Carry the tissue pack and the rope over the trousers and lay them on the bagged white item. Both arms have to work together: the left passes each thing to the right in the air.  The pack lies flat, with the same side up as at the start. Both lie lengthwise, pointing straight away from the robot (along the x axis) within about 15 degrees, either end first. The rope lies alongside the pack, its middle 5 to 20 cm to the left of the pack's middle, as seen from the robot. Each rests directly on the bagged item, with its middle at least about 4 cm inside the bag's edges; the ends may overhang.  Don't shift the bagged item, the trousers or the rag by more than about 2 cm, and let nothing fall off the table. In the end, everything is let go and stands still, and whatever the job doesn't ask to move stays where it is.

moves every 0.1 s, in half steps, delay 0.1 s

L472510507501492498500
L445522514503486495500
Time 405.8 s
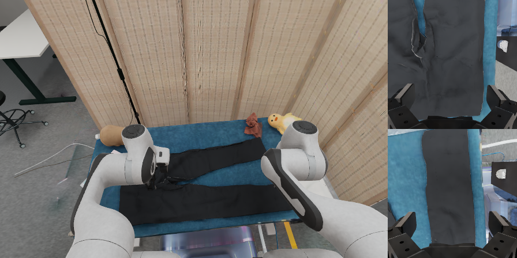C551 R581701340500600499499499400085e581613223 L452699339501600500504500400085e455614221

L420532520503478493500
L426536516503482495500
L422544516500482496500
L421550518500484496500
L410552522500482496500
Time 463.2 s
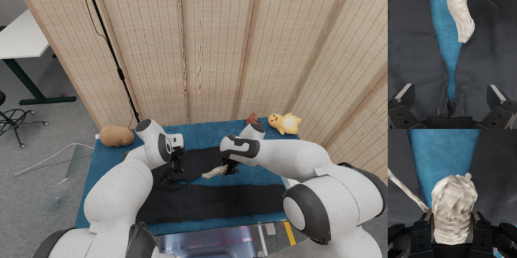C551 R535740370465593490528500404038e574610284 L480714366536593504510501401085e454606255

R602498499502464496490 L488492497498508504500
R583498501502470496490 L490498498496508505500
R586496505502470496490 L490498498496508505500
R590496507502468496490 L490498498496508505500
R600496509500464496490 L491498500498506504500
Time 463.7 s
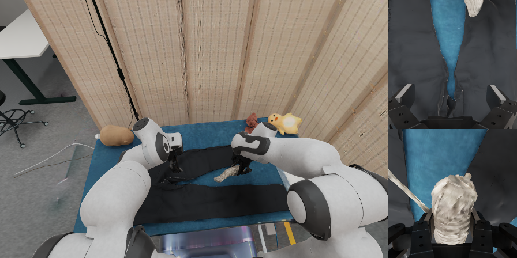C551 R550741369467593486542501409038e577610284 L478713365535594504509501400085e454606253

R583496510500470496490 L492498503
R587498512499470497490 L494498504
R592502512499468497490 L496500503
R602506513499464497490
R586508514499470497490 L499504502
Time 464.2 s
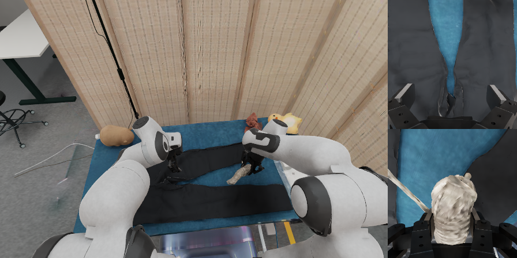C551 R564740369470594482556502417038e580610284 L477712365534594503507500400085e454606253

R589512517497470496490 L499504502
R594514517497468496490 L501504503
R603516520497464496490 L501504503
R588518519497470496490 L501504503
R593518519495470496490 L501504503
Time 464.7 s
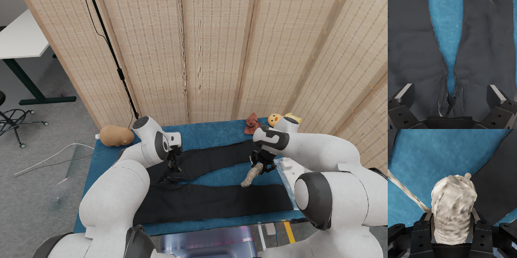C551 R579740369474594478569503427038e583611286 L477712365534594503507500400085e454606253

R598518517495468496490
R607518517495464496490
R591516518495470496490
R595516518495470497490
R601516516495466497490
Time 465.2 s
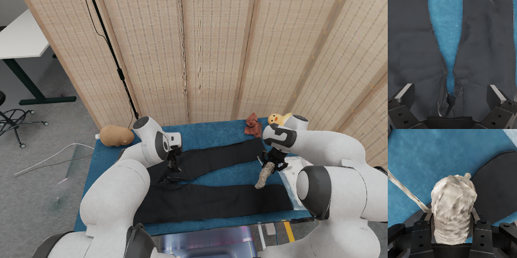C551 R594740369478594475579502439038e586612289 L477712365534594502507500400085e454606254

R610516516495464496490
R594516515495470496490
R597516514495470496490
R601516514495466496490
R612516515495464496490
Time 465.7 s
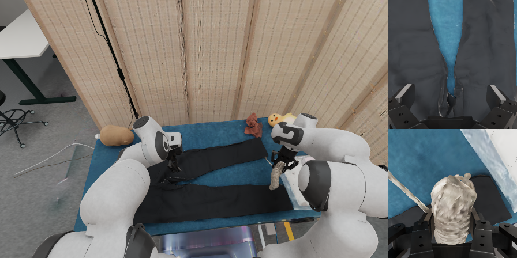C551 R608741370482594472588503452038e589614292 L477712366534594502507500400085e454606254

R595516514495470497490
R600520513493470497490
R604522513493466497490
R613524513494462495490
R593522515494468495490
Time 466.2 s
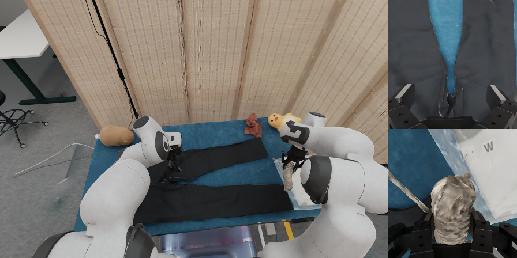C551 R623742370487595470594503467038e593617296 L477712366534594502507500400085e454606254

R589538513494472495490
R589552513493474497490
R580554513495478497490
R571572513495482496490
R562580514496486494490
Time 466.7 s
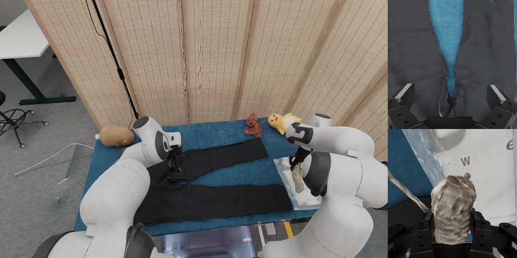C551 R634747371490594468598503479038e596620301 L477712366534594503507500400085e454606254

R551582513496488494490
R542564513496490494490
R538554513498490495490
R537546515498492495490
R536542512498492495490
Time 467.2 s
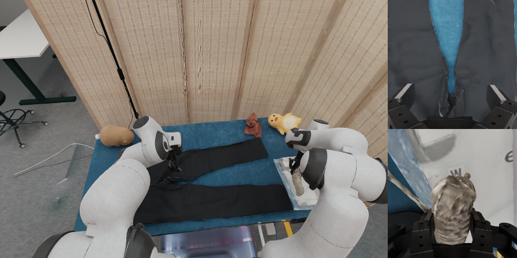C551 R638757371491594467598502480038e599625307 L477712366534594503507500400085e454606254

R536540512498492495490
R534540512498492495490
R534538512498492495490
R532538513498490495490
R532538513500490496490
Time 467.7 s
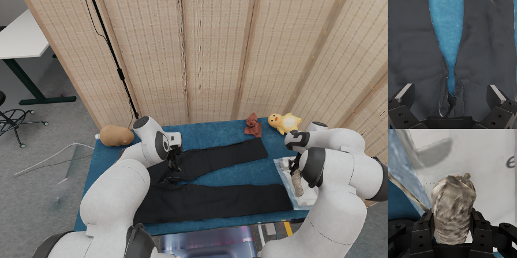C551 R639762371491594467598502480038e600627309 L477712366534594503507500400085e454606254

R532536513500490496490
R531530510497492496490
R531524510497492496490
R530518512497492496490
R528516511499492497490
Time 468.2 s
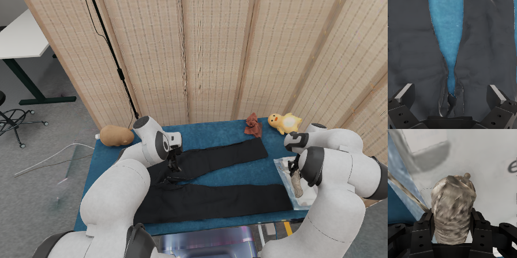C551 R639764371492594467598502480038e601629310 L477712366534594503507500400085e454606254

R526516510499492497490
R526516510497492496490
R524516509497492496490
R517514506499494497490
R509510504
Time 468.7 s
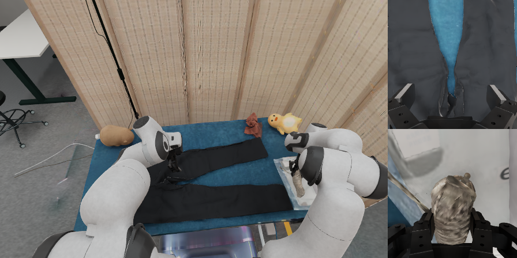C551 R642765372493594467599501483038e602630311 L477712366534594503507500400085e454606254

R504506500
hold
hold
hold
hold
R499502497500500500540
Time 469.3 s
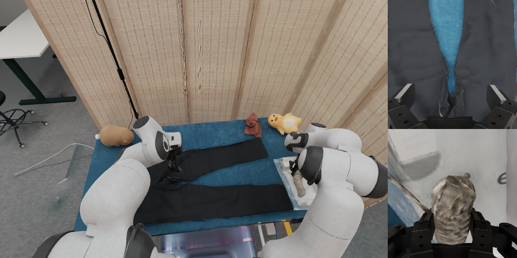C551 R643766373494594466599500484038e602631312 L477712366534594503507500400085e454606254

R499502497500500500540
R499502497500500500540
R498502499500502500540
R496496503500500500527
R496490505500500500514
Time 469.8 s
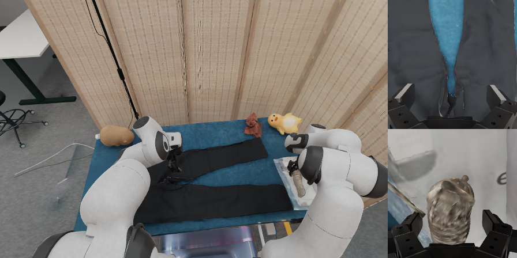C551 R643768372494594466599500484077e603632313 L477712366534594503507500400085e454606254

R495488506
R496488503
R496490498
R495492496
R496492494
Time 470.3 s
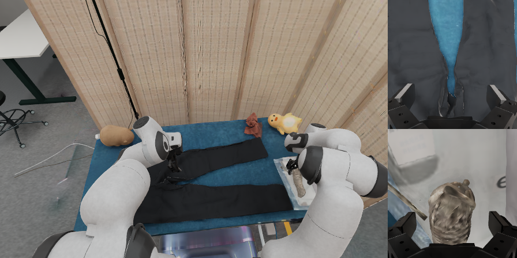C551 R643767373494594466599500485085e603632313 L477712366534594503507500400085e454606254

R496492494
R495492496
R497492496
R499454513
R503414528
R505380542
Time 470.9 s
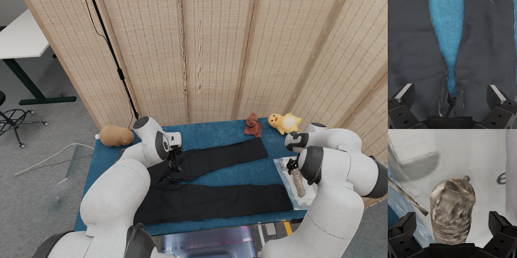C551 R643765373494594465599501485085e602631312 L477712366534594503507500400085e454606254

R508362550
R507360552
R507366552
R505414537
R504462524
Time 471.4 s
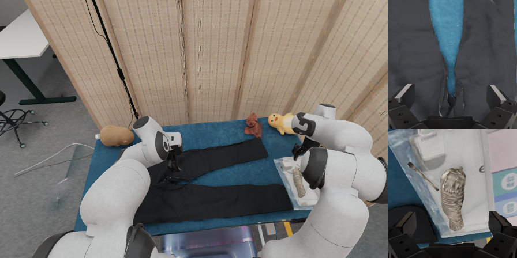C551 R644738381494594466599501484085e600625307 L477712366534594503507500400085e454606254

R501500512
R501518503
R501522503
R501522503
R500520504
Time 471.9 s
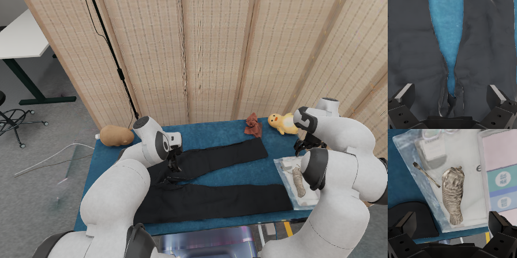C551 R644734383494594466599501484085e599625306 L477712366534594503507500400085e454606254

R502514505
R503508508
R505500509
R505496509
R503496508
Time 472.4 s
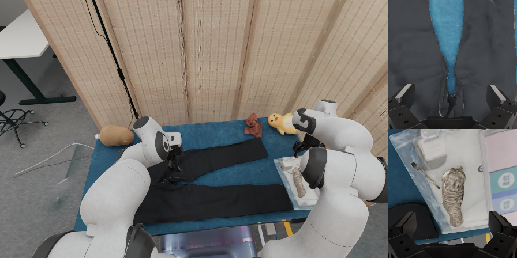C551 R644736383494593465599501484085e600626307 L477712366534594503507500400085e454606254

R502498505
hold
hold
hold
hold
